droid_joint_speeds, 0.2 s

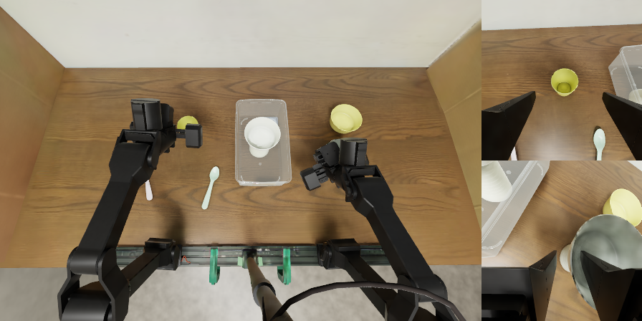R joints 3 64 38 -31 3 -23, 279 -243 122, 54 -2 -84, 36 -90 25, 30. L joints -4 75 58 -32 1 0, 362 221 203, 66 -5 -75, -7 -100 1, 86. Camera 62 31 788, 32 -1 -95, 0 -100 0

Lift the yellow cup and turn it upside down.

[0.00, -0.17, 0.04, -0.21, 0.00, 0.00, 0.65, -0.03, 0.08, -0.14, 0.23, -0.08, 0.00, 0.00]
